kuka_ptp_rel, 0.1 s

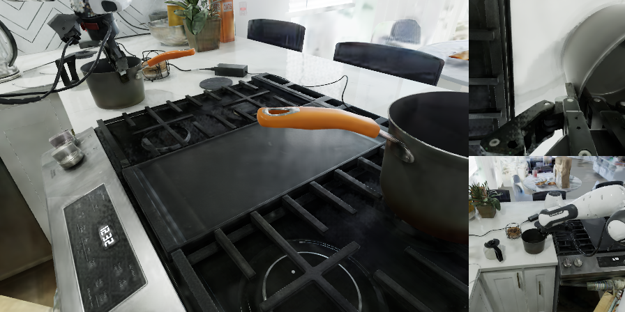R joints -3 8 -9 -116 4 137 24, 623 -128 93, 20 -2 -98, 61 78 11, 4. Camera -58 -641 333, 80 25 -54, 26 -96 -5

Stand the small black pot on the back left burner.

PTP_REL {A1 0.03, A2 -0.73, A3 -0.04, A4 0.83, A5 -0.25, A6 -1.63, A7 0.19}
GRIP(0.3)
